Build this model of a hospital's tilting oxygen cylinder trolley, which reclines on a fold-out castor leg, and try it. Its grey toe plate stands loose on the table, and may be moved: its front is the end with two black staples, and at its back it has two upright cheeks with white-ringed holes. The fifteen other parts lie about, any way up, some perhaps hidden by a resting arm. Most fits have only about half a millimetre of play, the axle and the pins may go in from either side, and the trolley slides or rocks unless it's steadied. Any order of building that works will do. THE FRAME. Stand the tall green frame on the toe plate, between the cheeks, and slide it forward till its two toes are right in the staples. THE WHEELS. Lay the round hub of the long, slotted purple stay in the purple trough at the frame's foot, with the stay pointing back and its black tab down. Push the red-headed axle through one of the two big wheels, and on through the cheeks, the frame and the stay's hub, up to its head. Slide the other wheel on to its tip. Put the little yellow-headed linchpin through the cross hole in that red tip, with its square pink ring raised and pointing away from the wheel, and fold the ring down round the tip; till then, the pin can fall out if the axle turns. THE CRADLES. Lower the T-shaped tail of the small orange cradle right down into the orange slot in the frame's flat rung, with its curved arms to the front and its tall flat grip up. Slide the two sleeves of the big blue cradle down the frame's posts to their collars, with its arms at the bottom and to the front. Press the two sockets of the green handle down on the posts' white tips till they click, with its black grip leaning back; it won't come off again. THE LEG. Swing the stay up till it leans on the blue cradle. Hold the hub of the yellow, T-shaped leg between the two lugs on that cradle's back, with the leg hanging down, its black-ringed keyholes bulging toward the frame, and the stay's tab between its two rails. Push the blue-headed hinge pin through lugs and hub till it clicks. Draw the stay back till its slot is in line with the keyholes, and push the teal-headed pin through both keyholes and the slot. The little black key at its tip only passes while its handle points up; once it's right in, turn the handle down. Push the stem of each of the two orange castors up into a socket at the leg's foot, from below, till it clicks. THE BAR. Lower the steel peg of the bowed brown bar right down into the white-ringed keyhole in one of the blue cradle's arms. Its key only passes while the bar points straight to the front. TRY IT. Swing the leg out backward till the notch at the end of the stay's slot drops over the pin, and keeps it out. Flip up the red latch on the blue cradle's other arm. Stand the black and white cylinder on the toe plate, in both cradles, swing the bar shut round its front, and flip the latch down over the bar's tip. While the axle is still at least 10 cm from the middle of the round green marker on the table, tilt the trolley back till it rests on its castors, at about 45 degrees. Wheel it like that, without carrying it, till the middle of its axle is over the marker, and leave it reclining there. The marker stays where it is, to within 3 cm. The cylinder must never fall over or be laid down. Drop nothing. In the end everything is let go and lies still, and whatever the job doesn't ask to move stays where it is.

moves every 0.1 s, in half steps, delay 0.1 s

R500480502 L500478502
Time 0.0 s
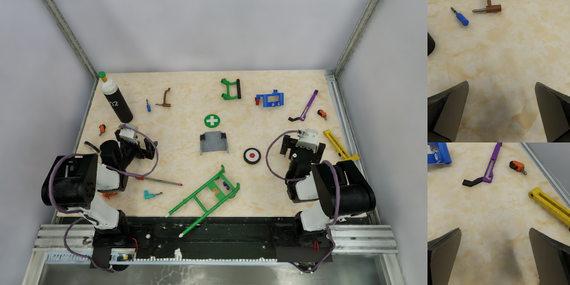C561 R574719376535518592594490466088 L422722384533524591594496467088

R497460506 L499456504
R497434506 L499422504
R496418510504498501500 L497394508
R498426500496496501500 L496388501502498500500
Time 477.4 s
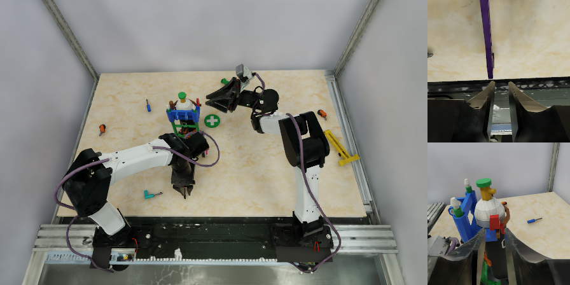C561 R484676395404474508505513599023 L465725328504600497600496497019

L473532516505502509500
L473532514505502509500
L475530514505500509500
L477530514505500509500
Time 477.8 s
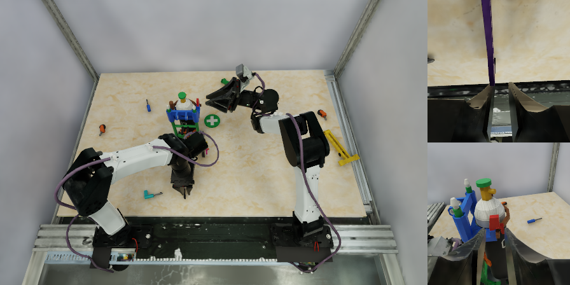C561 R484676395404474508505513599023 L465726328504600497600496496019

L477528516505500509500
L477528516507500509500
L477526516507500509500
L477526516507500509500
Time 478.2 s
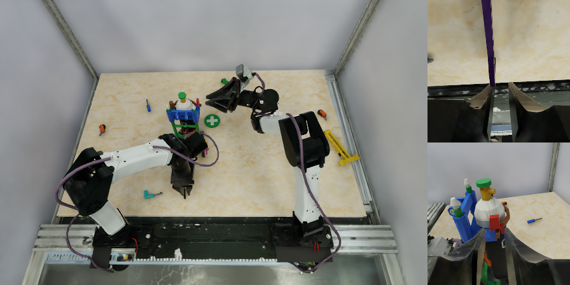C561 R484676395404474508505513599023 L465726328505600496600495496019

L481524519509500508500
L482522521509500508500
L482522521509500508500
L482522521509500508500
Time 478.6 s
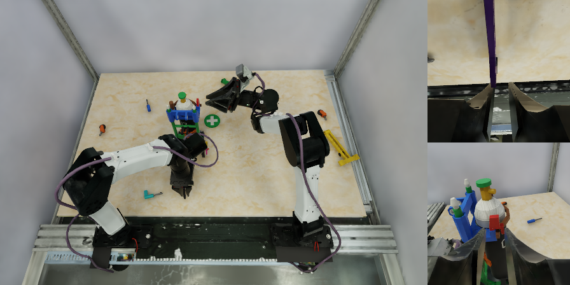C561 R484676395404474508505513599023 L464727328504600495600496496019

L482522521509500508500
L484520522509500508500
L484520522509500508500
L484520522509500508500
L484520522509500508500
L484520522509500508500
L484520522509500508500
L485526518509498508500
L484532513509498508500
L484540512509498510500
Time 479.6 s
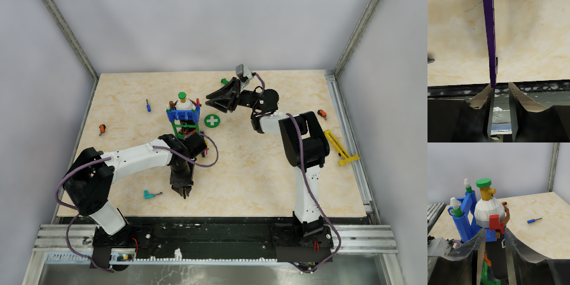C561 R484676395404474508505513599023 L464727327504600494600496496019

L484546512511498510500
L489530502507500507500
L492516497
L494512489
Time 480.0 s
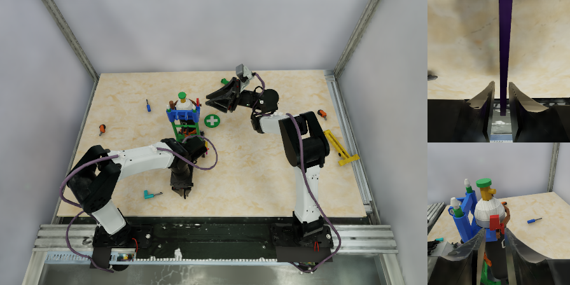C561 R484676395404474508505513599023 L462734330501600500600499496019

L494512485
L493514481
L493510483
L493504483
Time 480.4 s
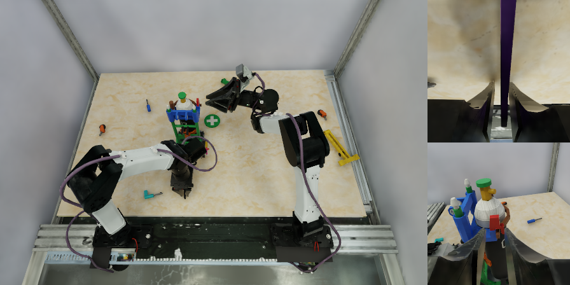C561 R484676395404474508505513599023 L462736330502600501600498496019

L495500483
L493500483
L495500483
L495500483
L493500483
L493500483
L495500483
L493500483
L493500483
L493500483
L495500483
L495500483497500506495
L493500483497500506495
L495500483497500504493
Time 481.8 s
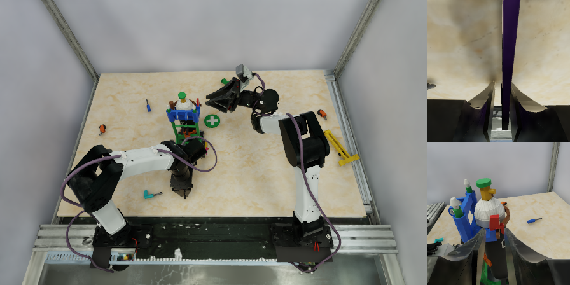C561 R484676395404474508505513599023 L462736330501600501600499496015

L495500483495500503494
L493500483495500503495
L490500484495500505495
L490500486495500505495
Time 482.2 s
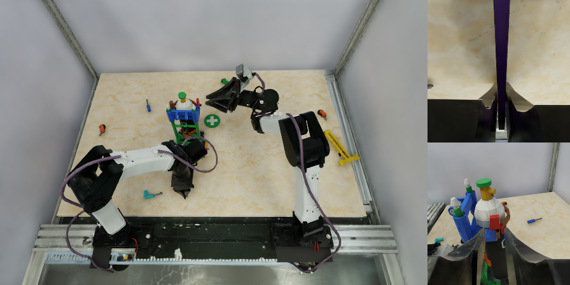C561 R484676395404474508505513599023 L463736330502600502600498496006

L490500486495500505495
L488500486495500505500
L488500488495500505500
L488500488495500505500
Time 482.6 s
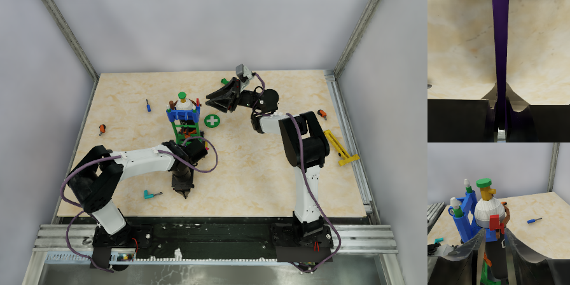C561 R484676395404474508505513599023 L463736330502600502600498496005

L488500486495500505506
L488500486495500505500
L488500486495500505500
L488500488495500505500
L488500488495500505500
L488500486495500505500
L488500486495500505500
L488500488495500505500
L488500488495500505500
L488500486495500505500
L488500486495500505500
L488500488495500505500
L488500486495500505500
L490500486495500503500
L490498486
L490484484501500504500
L488468484510500504500
L488446486522500504500
L490424488530500501500
L493408495535500498500
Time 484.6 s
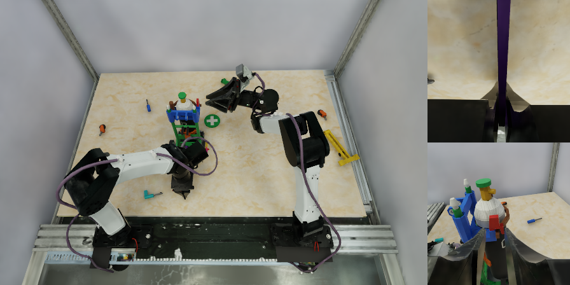C561 R484676395404474508505513599023 L463734329501600509600500496005

L492406501537498498500
L489410506538498500500
L492408513538498500500
L495404519541498499500
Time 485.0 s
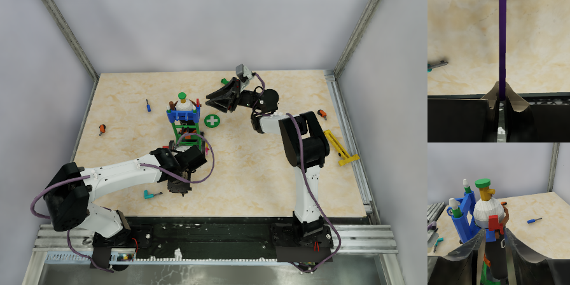C561 R484676395404474508505513599023 L462722329501596529600500494005

L499396530545496497500
L499394540547494496500
L500392549552494494500
L499392557552494494500
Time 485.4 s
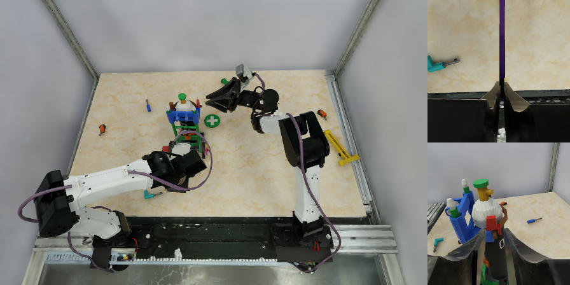C561 R484676395404474508505513599023 L462712331501590545600502493005

L498392562556494493500
L499390569558494493500
L500390575560494492500
L500388583562494492500
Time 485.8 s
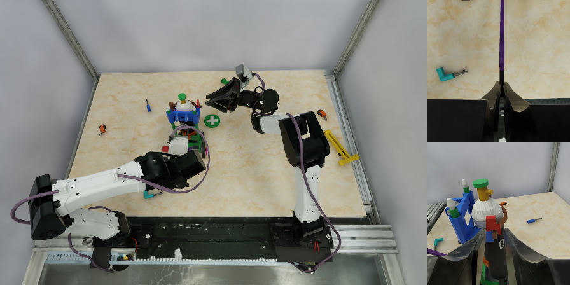C561 R484676395404474508505513599023 L462704335502581558600502494005

L499388589564494492500
L501392591564494492500
L501396591564494492500
L502406587558492491500
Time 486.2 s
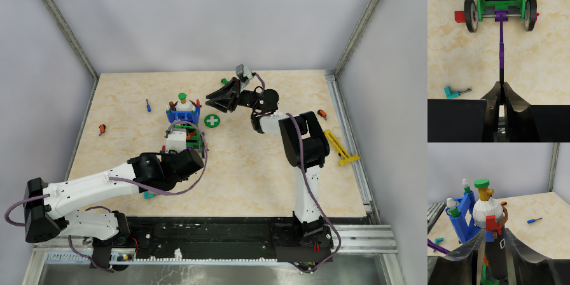C561 R484676395404474508505513599023 L463695344504566575600502492005

L498416583554492493500
L497430568544492493500
L496440558538492492500
L496448548532492493500
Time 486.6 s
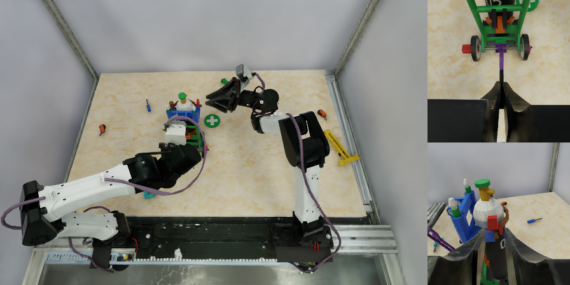C561 R484676395404474508505513599023 L464689352505552585600502492005

L495452544528492492500
L494458537523492494500
L493462529517492493500
L492466523515494494500
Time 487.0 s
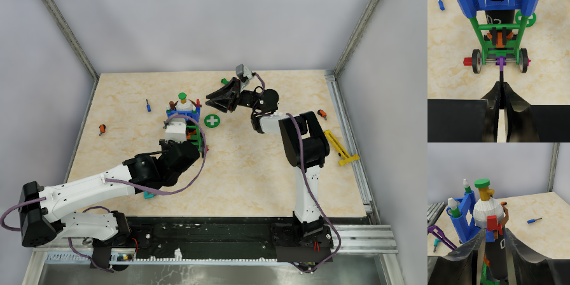C561 R484676395404474508505513599023 L464687355505546589600502493005

L491468519513494494500
L491470517511494494500
L489470516511494494500
L491472515509494493500
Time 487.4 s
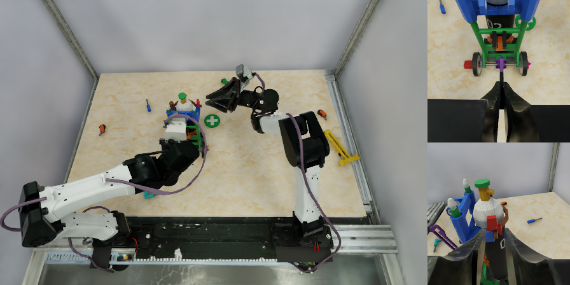C561 R484676395404474508505513599023 L464686356505544589600502494005

L492474511509496495500
L495478507507496497500
L497480504507498497500
L498482502507498497500
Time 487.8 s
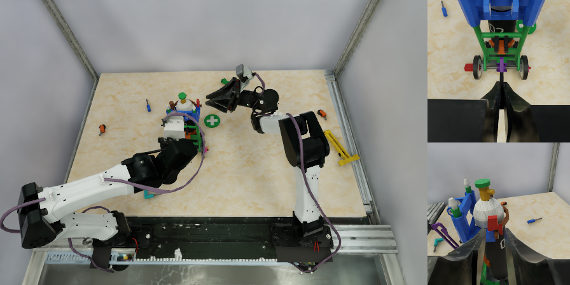C561 R484676395404474508505513599023 L463685357505543590600501494005

L498482502507498497500
L498484502505496497500
L500486502505496497500
L502488502
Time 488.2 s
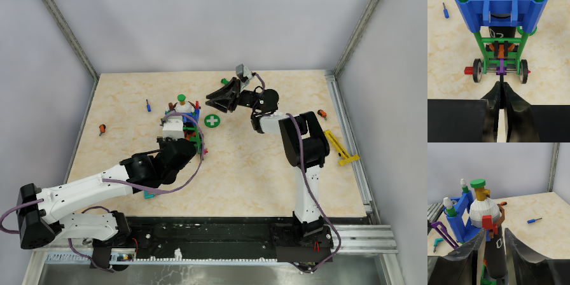C561 R484676395404474508505513599023 L463684357504542591600501495005

L504490503
L504492503
L504492503
L504494501
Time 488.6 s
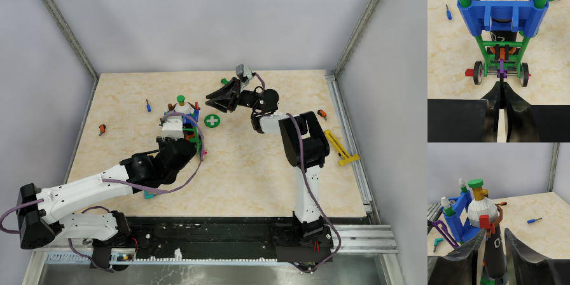C561 R484676395404474508505513599023 L462684357503541591600502496005

L504494501
L504494501
L504494501
L506494501
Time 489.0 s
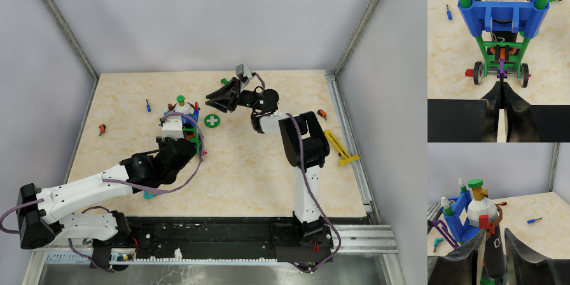C561 R484676395404474508505513599023 L462684357503541591600501496005

L504494501
L504496501
L504498501
hold
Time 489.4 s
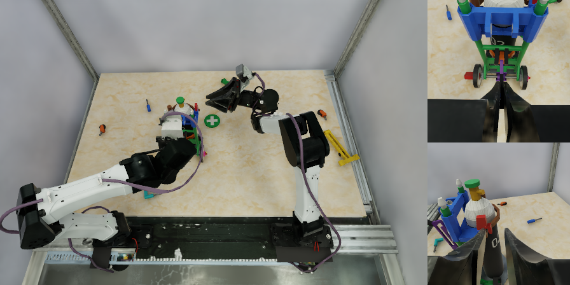C561 R484676395404474508505513599023 L462683358503541591600500497005

hold
hold
hold
hold
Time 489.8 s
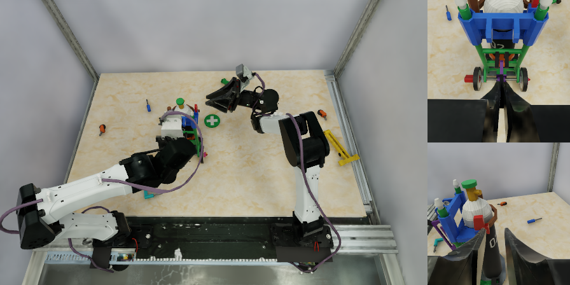C561 R484676395404474508505513599023 L462683358503541591600500497005

hold
L502500512492502501500
L502496525484500501500
L504496535476502500500
L504500539471502501500
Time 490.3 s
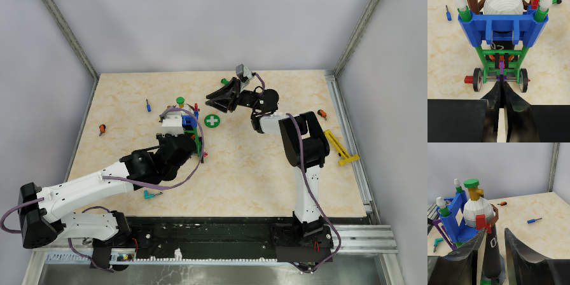C561 R484676395404474508505513599023 L463681360502543590600500498005

L503510533469506501500
L506518525467508503500
L506524515471510503500
L507524509473510504500
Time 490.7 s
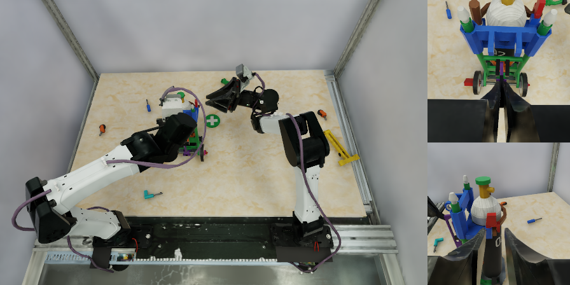C561 R484676395404474508505513599023 L463679367500551586600499501005

L505524505475510502500
L504522503477510502500
L504520501480510501500
L504520501480510501500
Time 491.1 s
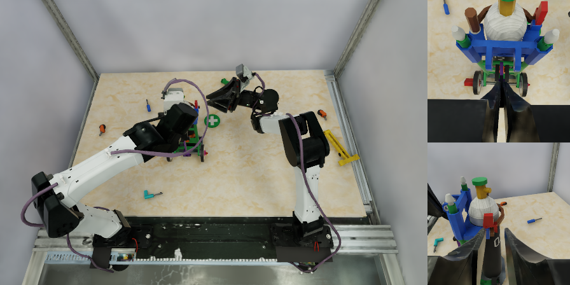C561 R484676395404474508505513599023 L463679370500557582600500501005

L504520503480510501500
L503522505479510503500
L504522499482510501500
L503520494484510501500
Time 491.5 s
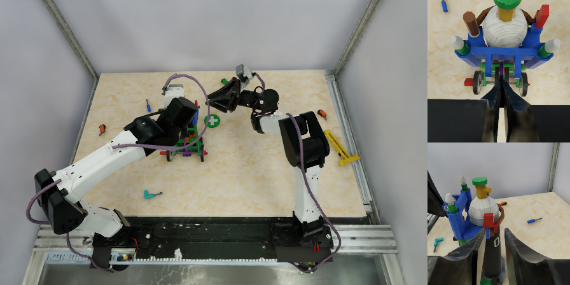C561 R484676395404474508505513599023 L463680372500561579600500501005

L501518492488510500500
L502516490488508500500
L502518490488508500500
L502516490488508500500
